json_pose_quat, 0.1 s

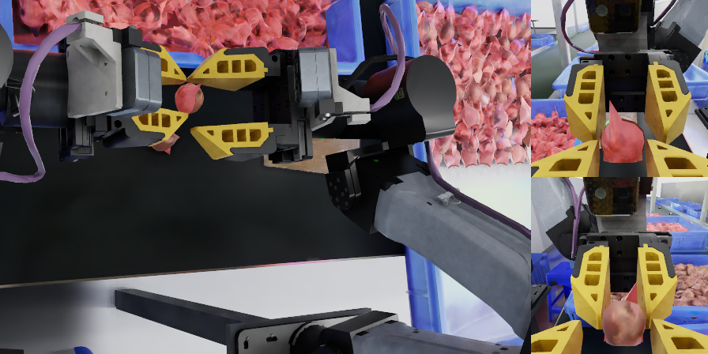R 261 -13 214, -2 100 0, 100 2 -1, 37. L 265 15 212, 0 -100 1, -100 0 1, 23. Camera 158 209 708, 7 -49 -87, -4 -87 49
{"right": {"position": [0.261, -0.013, 0.214], "rotation": [0.508, -0.498, -0.503, -0.490], "gripper": 0.037}, "left": {"position": [0.265, 0.015, 0.212], "rotation": [0.503, 0.503, -0.495, 0.499], "gripper": 0.023}}

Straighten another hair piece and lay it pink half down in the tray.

{"right": {"position": [0.264, -0.013, 0.213], "rotation": [0.504, -0.503, -0.498, -0.495]}, "left": {"gripper": 0.019}}
